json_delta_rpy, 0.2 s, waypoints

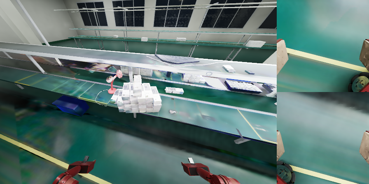R 427 -409 -211, 33 0 -95, 2 -100 1, 74. L 438 405 -203, 35 0 -94, -1 -100 -1, 74. Base. Camera 357 0 666, 74 0 -68, 0 -100 0

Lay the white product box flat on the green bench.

{"right": {"position": {"x": 0.1, "y": 0.0, "z": 0.0}}, "left": {"position": {"x": 0.1, "y": 0.0, "z": 0.0}}, "base": {"forward": 8.0, "left": 5.0, "turn_left": 1.2}}
